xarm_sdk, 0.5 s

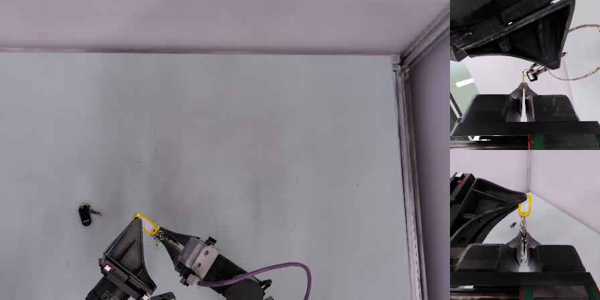R 331 -28 195, 53 85 1, 85 -53 1, 9. L 341 7 253, 80 -60 -5, 17 30 -94, 2. Camera 322 -140 1016, 20 0 -98, 2 -100 0
right.set_servo_cartesian([331.4, -28.5, 194.7, 36.3, -89.1, -158.0])
right.set_gripper_position(85)
left.set_servo_cartesian([341.3, 6.7, 252.6, -92.9, 20.0, -128.1])
left.set_gripper_position(17)

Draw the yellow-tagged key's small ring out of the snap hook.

right.set_servo_cartesian([325.7, -38.2, 183.6, 207.7, -88.5, 31.3])
right.set_gripper_position(196)
left.set_servo_cartesian([343.4, 10.5, 263.8, -90.5, 19.6, -126.0])
left.set_gripper_position(0)
